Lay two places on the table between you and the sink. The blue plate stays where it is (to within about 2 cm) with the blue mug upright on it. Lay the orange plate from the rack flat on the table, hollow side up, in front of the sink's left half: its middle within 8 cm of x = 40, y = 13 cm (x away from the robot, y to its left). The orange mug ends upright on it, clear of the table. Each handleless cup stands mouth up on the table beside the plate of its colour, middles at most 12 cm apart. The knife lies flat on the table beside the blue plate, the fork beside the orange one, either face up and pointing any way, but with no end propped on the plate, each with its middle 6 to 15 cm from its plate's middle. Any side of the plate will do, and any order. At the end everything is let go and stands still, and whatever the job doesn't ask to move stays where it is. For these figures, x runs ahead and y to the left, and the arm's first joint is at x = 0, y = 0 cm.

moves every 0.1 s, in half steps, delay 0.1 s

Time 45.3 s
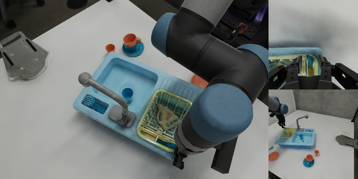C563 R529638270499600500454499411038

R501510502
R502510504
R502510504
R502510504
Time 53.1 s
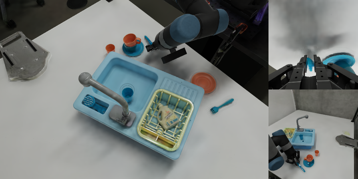C563 R519666383477585547410500456014

R499506498
R499506498
R500506500
R500506500
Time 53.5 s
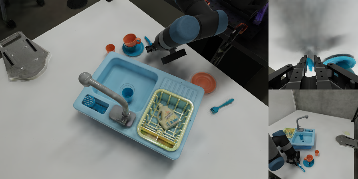C563 R519667383477585547410500456014

R500506500
hold
hold
hold
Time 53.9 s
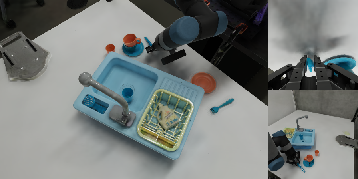C563 R518668383477585547410500456014

hold
R500500500500500500522
R500500500500500500522
R500498500500500500522
R500498500500500500514
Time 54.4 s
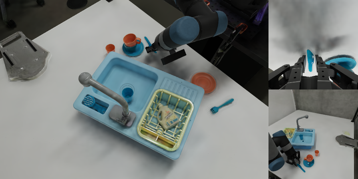C563 R519668383477585547410500456028

R500494500
R500490500
R500476500
R500464500
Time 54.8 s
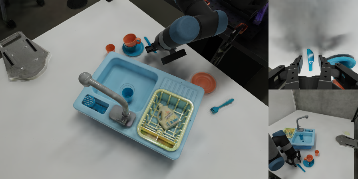C563 R518667383477585547410500456036

R500444500
R500430500
R475408494497494497500
R451396489492486492500
